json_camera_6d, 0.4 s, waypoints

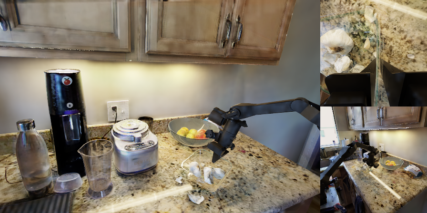R 238 236 701, -38 90 21, 63 8 77, 4. Camera 502, 5 -95 -31
{"arm": {"position": [0.238, 0.236, 0.701], "rotation": [-0.677, -0.423, 0.602, 0.633, 0.083, 0.770], "gripper": 0.004}}

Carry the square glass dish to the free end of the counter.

{"arm": {"position": [0.238, 0.232, 0.700], "rotation": [-0.672, -0.441, 0.595, 0.626, 0.090, 0.774], "gripper": 0.000}}
